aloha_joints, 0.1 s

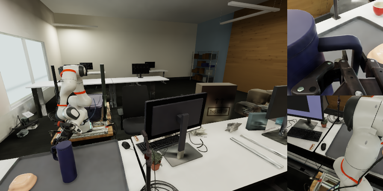R joints -31 2 28 -148 -141 140 -14, 554 -97 191, 79 -45 -42, -52 -85 -8, 22. Camera 1455 274 813, -92 26 -28, 27 96 0
[-0.544, 0.038, 0.490, -2.588, -2.464, 2.443, -0.240, 0.26]

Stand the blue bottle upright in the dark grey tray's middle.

[-0.545, 0.037, 0.489, -2.590, -2.469, 2.454, -0.244, 0.45]
